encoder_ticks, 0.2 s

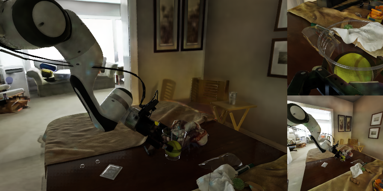R joints 17 51 -4 -94 -81 117 -39, 713 -31 108, 38 -83 -40, -91 -42 0, 82. Camera 186 -433 492, 64 72 -27, 74 -67 -1
2245,2624,2003,981,1123,3379,1604,82

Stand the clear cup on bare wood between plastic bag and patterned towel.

2241,2627,1997,988,1106,3398,1598,83
